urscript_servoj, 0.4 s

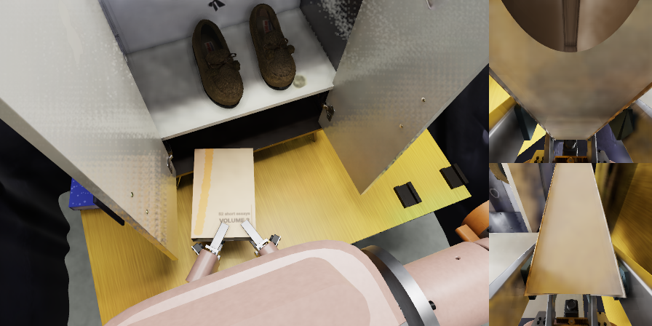R joints 69 -85 -126 -77 30 -39 58, 266 -89 161, 95 30 0, 0 1 -100, 43. L joints -58 -88 145 -96 -22 -19 -44, 279 -29 162, 72 -69 -2, 1 -1 100, 43. Camera 55 -8 1108, 38 -14 -91, -33 -94 0
servoj([1.2104, -1.4780, -2.2069, -1.3520, 0.5288, -0.6796, 1.0088]) # right
rq_move(114) # right
servoj([-1.0119, -1.5385, 2.5308, -1.6711, -0.3825, -0.3235, -0.7705]) # left
rq_move(115) # left

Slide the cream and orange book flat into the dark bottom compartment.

servoj([1.3570, -1.3965, -2.1968, -1.3861, 0.5579, -0.5265, 1.0988]) # right
rq_move(255) # right
servoj([-1.0799, -1.6708, 2.4577, -1.5894, -0.4054, -0.2893, -0.7450]) # left
rq_move(255) # left
